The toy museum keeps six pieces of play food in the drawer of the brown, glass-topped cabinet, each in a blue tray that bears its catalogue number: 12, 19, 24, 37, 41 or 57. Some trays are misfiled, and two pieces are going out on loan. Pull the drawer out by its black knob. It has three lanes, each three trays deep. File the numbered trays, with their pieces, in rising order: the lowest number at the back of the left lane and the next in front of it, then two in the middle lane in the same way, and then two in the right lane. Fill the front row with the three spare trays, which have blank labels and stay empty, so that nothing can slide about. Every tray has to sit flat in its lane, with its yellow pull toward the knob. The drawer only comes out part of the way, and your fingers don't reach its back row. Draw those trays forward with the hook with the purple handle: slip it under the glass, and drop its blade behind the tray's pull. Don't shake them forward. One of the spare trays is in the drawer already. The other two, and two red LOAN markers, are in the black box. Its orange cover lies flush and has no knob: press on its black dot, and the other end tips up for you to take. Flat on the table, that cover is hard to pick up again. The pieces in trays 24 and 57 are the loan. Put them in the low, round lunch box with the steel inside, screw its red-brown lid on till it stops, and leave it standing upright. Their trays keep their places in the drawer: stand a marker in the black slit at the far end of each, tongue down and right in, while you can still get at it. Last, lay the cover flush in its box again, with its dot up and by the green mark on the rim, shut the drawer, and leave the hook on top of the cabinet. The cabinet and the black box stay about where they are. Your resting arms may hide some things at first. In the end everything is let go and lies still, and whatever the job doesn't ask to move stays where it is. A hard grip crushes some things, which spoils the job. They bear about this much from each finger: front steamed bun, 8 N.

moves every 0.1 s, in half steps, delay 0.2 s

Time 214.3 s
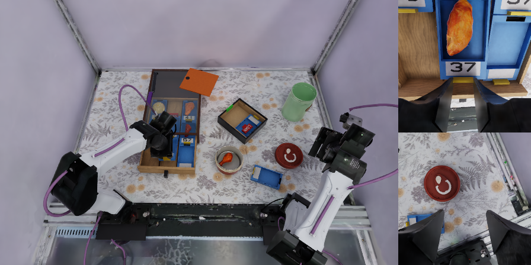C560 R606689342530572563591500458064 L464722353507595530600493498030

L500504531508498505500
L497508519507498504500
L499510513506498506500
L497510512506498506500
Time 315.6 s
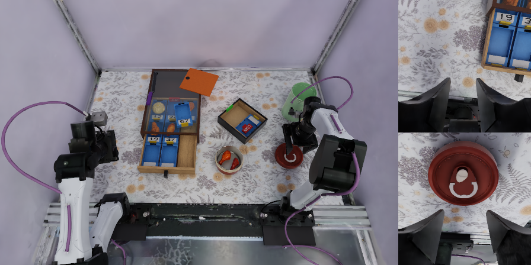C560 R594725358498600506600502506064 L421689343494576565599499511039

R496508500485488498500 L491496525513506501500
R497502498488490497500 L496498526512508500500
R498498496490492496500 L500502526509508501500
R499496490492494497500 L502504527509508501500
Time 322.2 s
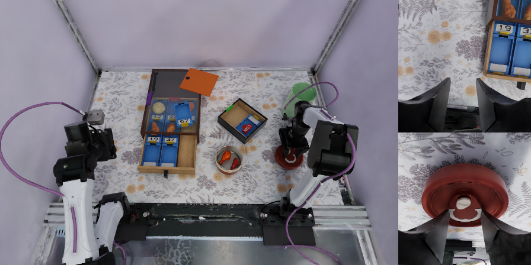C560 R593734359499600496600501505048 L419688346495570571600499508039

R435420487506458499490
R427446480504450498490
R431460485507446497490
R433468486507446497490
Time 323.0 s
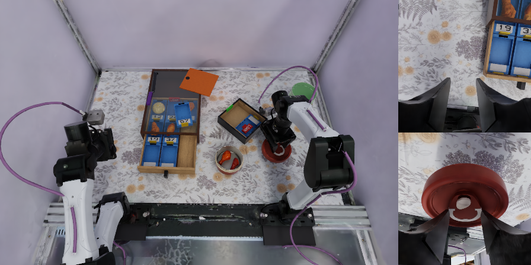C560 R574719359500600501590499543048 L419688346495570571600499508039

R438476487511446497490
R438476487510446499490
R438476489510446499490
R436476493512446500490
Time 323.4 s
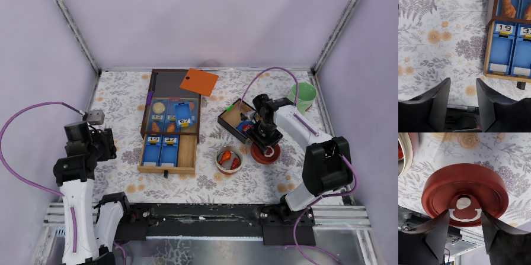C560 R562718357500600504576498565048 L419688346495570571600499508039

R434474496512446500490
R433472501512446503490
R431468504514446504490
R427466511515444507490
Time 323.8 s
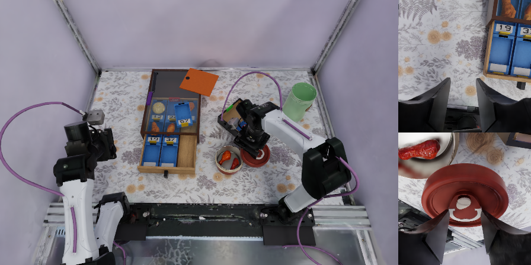C560 R552717353499600504556497583048 L419688346495570571600499508039

R423466510515444507490
R423468510514446509490
R444476510510460506490
R449480510508464505490
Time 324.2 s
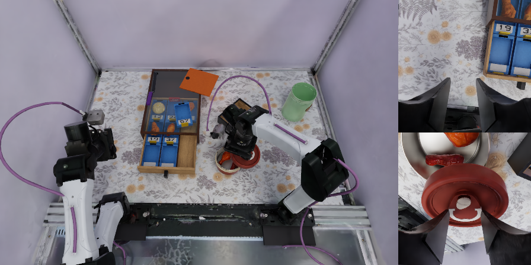C560 R542715352496600507533495594048 L419688346495570571600499508039

R452484512507466504490
R447484514507466504490
R452484512506470506490
R465488514504478505490
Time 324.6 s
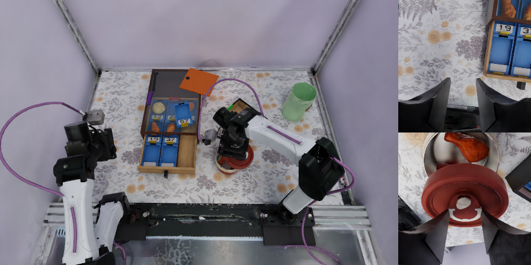C560 R536715351495600507516494598048 L419688346495570571600499508039

R475494513502484504490
R478498512501488503490
R477500509501490503490
R477500509501490503490
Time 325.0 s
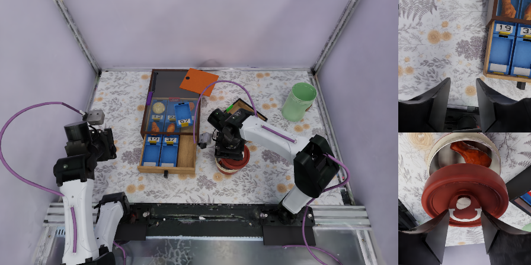C560 R533716351496600506508495600048 L419688346495570571600499508039

R476498511502490504490
R478492512501492506490
R478488512503492507490
R480484513505492508490
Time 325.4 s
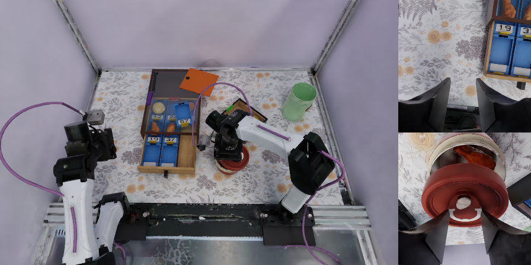C560 R533718351499600503506497600048 L419688346495570571600499508039

R481482512505492508490
R481482512505494508490
R481482512505494508490
R482484510503494507490
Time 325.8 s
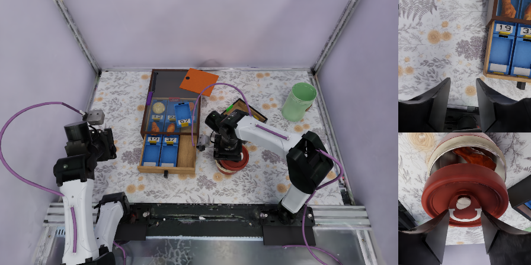C560 R532719351499600503506497600048 L419688346495570571600499508039

R488492504501496506490
R494496498
hold
hold
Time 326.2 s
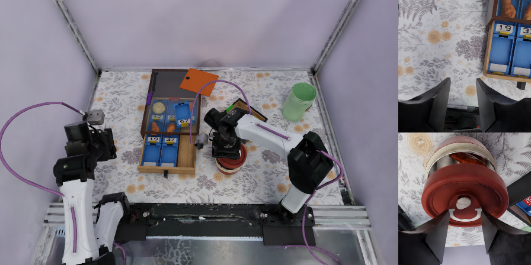C560 R530717353496600505503495600048 L419688346495570571600499508039

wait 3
R496508502499500497490
R493518503496500495490
R493526503494500494490
R495532504494502491490
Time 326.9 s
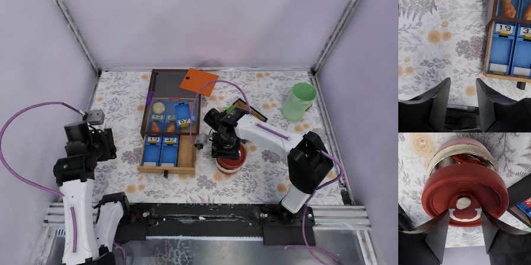C560 R530717352495600504503496600048 L419688346495570571600499508039

R496530502493502493490
R499528502494502494490
R498518503
R499518502
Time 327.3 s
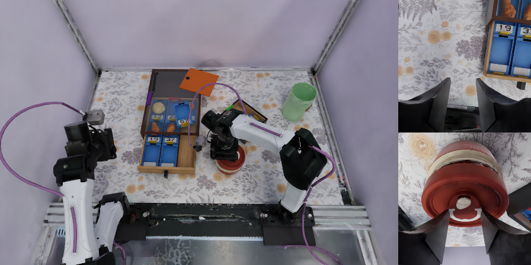C560 R529721352499600500502500600048 L419688346495570571600499508039

R499520502
R500522500
R502528497
R503532499
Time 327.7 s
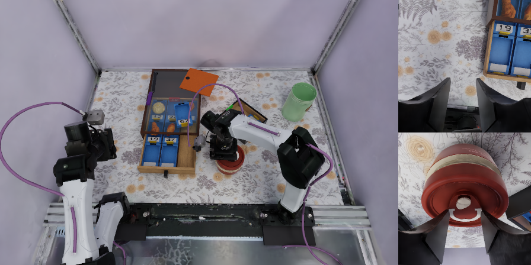C560 R529722353499600500502500600048 L419688346495570571600499508039

R504534498
R507530497
R508524495
R508520495
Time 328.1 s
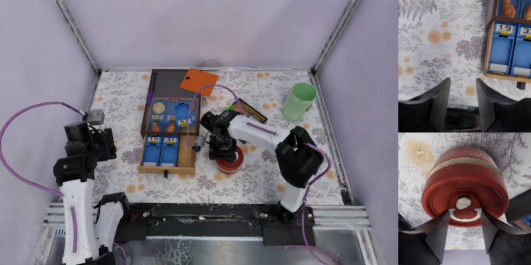C560 R528724353499600500502500600048 L419688346495570571600499508039

R508518495
R509518494
R509518494
R509516494
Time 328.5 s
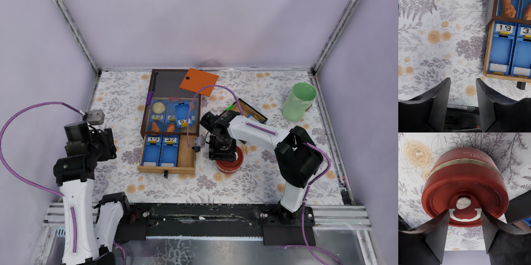C560 R528725353498600501502500600048 L419688346495570571600499508039

R508512495
R508512495
R508512495
R508510495
R508510495
R508510495
R508510495498518496490
R508510495498534496490
R509510494498550496490
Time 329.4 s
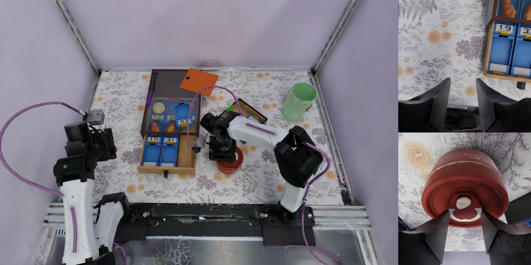C560 R528725353499600501502499600048 L419688346495570571600499508039

R506510494497560498490
R503510495497566498490
R499510497497568498490
R499510497497568498490
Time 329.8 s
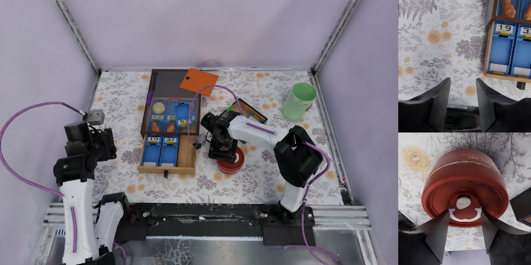C560 R529726352500600501520499598048 L419688346495570571600499508039

R499508497496568500490
R499508497497568501490
R499508497498568499490
R499508497497568498490
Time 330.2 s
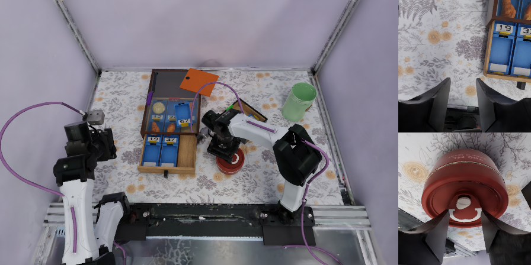C560 R529726352500600501547499588048 L419688346495570571600499508039

R499508497497568498490
R499508497497568498490
R499508497497566498490
R498508496497566498490
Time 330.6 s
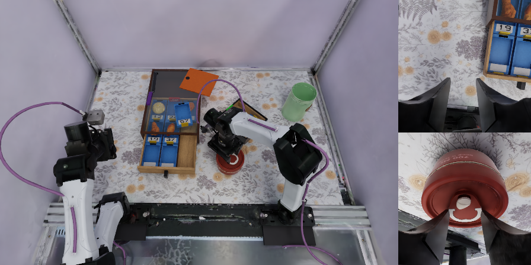C560 R529726352500600502571499571048 L419688346495570571600499508039

R498508496497566498490
R499508497497568498490
R498508499497568498490
R499508497497568498490
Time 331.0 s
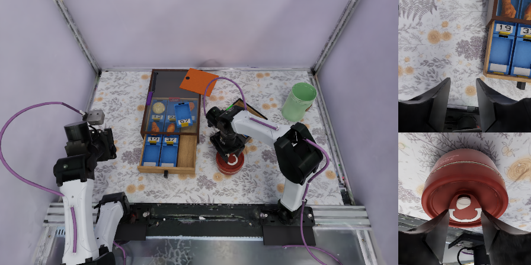C560 R529726352500600501588499548048 L419688346495570571600499509039

R499508497497568498490
R499508497498566499490
R499508497499566497490
R498508499499568497490
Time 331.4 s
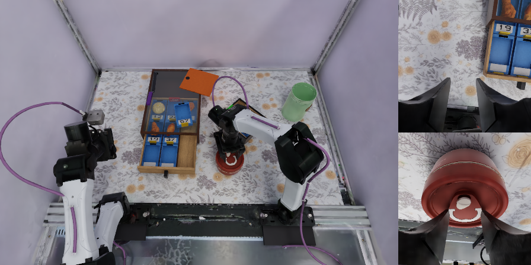C560 R528726352501600500598499521048 L419688346495570571600499509038

R498508499499568497490
R498508499500568500490
R500508500501568498490
R500508500501568498490
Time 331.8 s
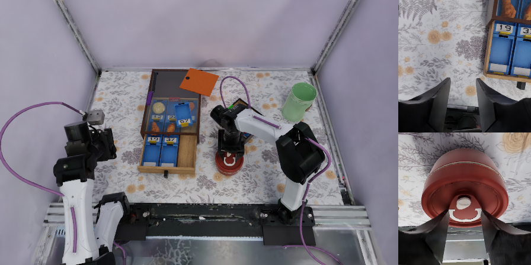C560 R528726351501600499600499492048 L419688346495570571600499509038

R501508503501566498490
R501508503501550498490
R501508503501534498490
R502508504501520498490
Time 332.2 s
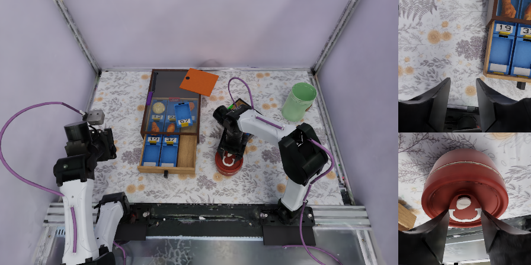C560 R527726351501600499594498465048 L419688346495570571600499509038

R504508505501514498490
R504508505501512498490
R504508505501510498490
R504508505501510498490
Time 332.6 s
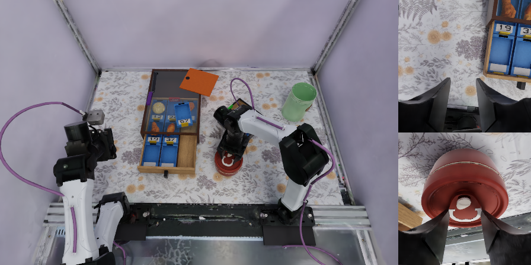C560 R527726351501600499591498458048 L419688346495570571600499509038

R504508505502510497490
R503504502501504498490
R500498500500500500490
R500498500500500500516
R500498500500500500516
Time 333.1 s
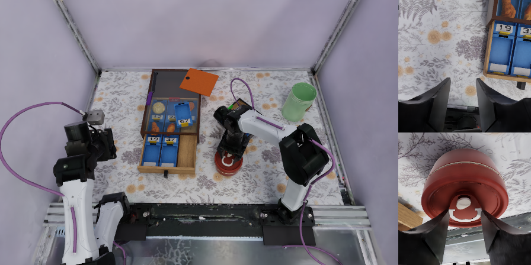C560 R527726351501600499590498457048 L419688346495570571600499509038

R502500501500500500515
hold
R504496498
R504496498
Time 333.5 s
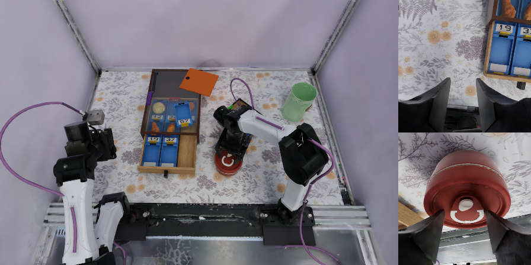C560 R527726351500600499590499457062 L419688346495570571600499509038

R504496498
R504496498
R504496498
R504478498
R503460499
R505426508503500499500
R503394521509502501500
R518406549521506497485
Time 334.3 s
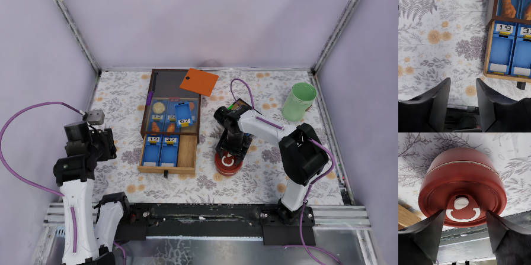C560 R528725350502600497590497457062 L419688346495570571600499509038

R539436565527510491485
R556466568528512485489
R562484582532514480492
R557490593537512479493
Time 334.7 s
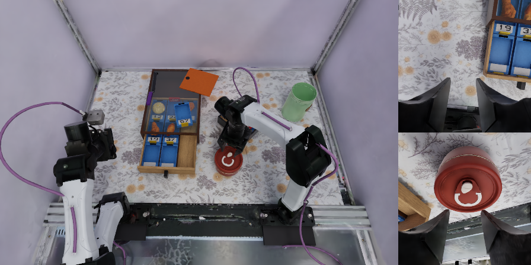C560 R529715355503600503589499455048 L419688346495570571600499509038

R551490596539510482495
R550494605542510482500
R554496610543510480500
R553500604540510478500
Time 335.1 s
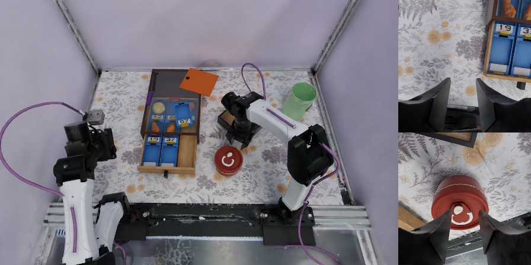C560 R537716364512599512586496448042 L419688346495570571600499509038

R556504606539512475500
R559510606538512474500
R556508602538512474500
R560506604538512474500
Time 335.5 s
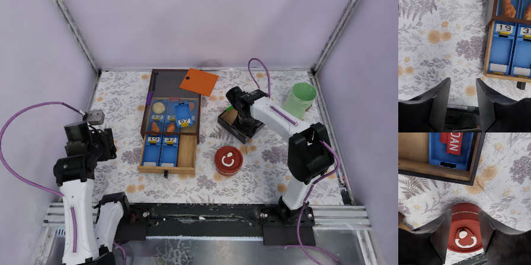C560 R544717375521594526582497443042 L419688346495570571600499509038

R562506605539512472500
R560506599536512473500
R558504596534512472500
R554500586531512473500
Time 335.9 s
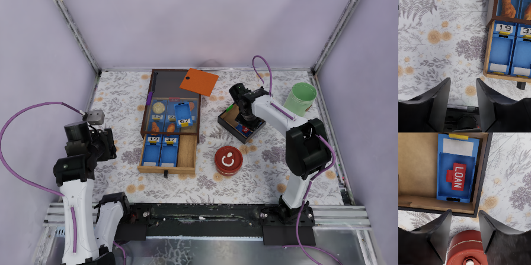C560 R550719387531588536579498438042 L419688346495570571600499509038

R548498578529510476500
R543494570527510479500
R538488564526508481500
R530488550520508484500
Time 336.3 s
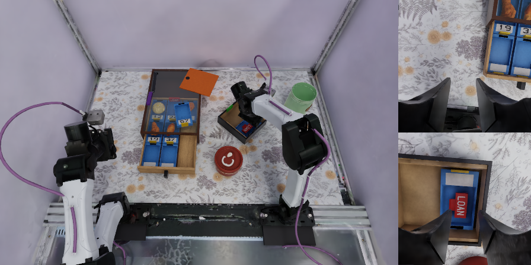C560 R556722396540581543576497435042 L419688346495570571600499509038

R529488544518506486500
R525488542516506486500
R527486543517506487500
R527488543517506487500
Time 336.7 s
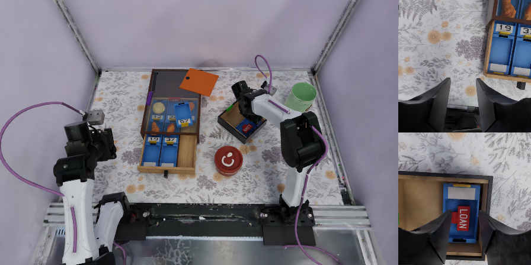C560 R559722400544577546574497433042 L419688346495570571600499509038

R526486545517506487500
R525484542517508487500
R523486535515506488500
R519484533514506490500
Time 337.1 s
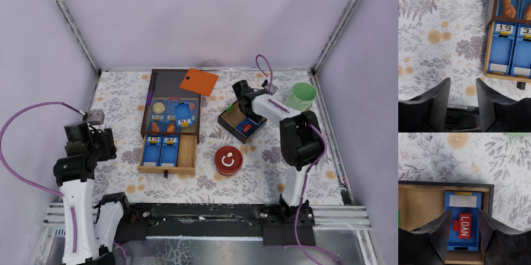C560 R560723402546575548574498432042 L419688346495570571600499509038

R516480531513504491500
R515480528513504491500
R515480528513504491500
R515478528514504492500
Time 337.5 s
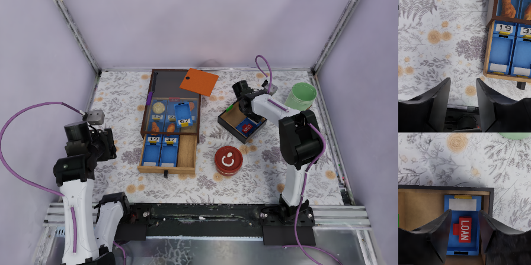C560 R561723403548574548573497432042 L419688346495570571600499509038

R512480526511504493500
R508484521509502496500
R503488514506502499500
R500496504
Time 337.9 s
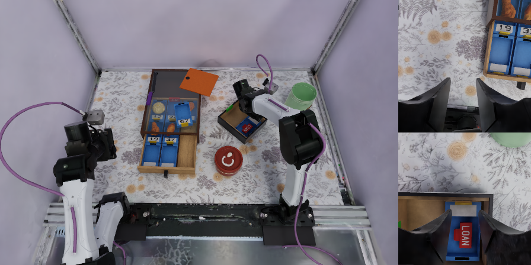C560 R563722406551570550572497431042 L419688346495570571600499509038

hold
hold
hold
hold
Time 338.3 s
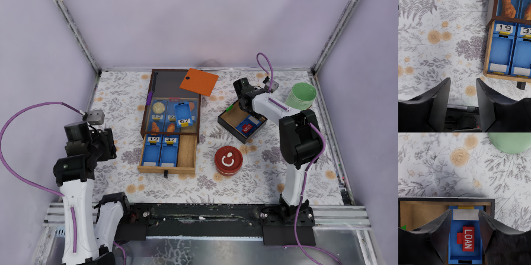C560 R563721407551569551572498430042 L419688346495570571600499509038

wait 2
R499514497
R500526496
R500540496
R502546494
R502550489497502501500
R502546489
R501540491
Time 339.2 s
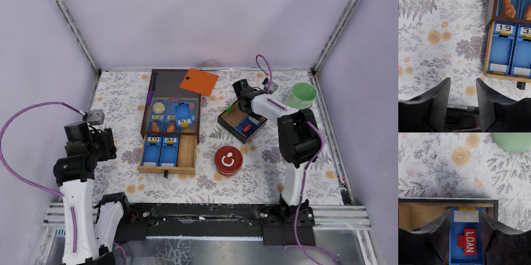C560 R563724408551569551572499430042 L419688346495570571600499509038

R504536490
R502534489
R502534489
R502536489
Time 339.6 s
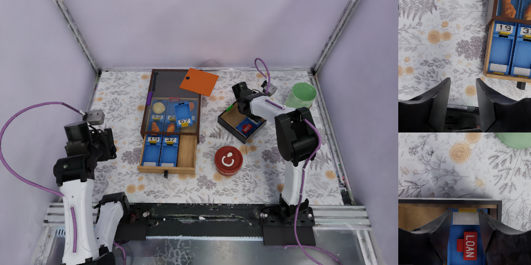C560 R563728408552569551572498430042 L419688346495570571600499509038

R503532488
R504526486
R503520488
R503516488
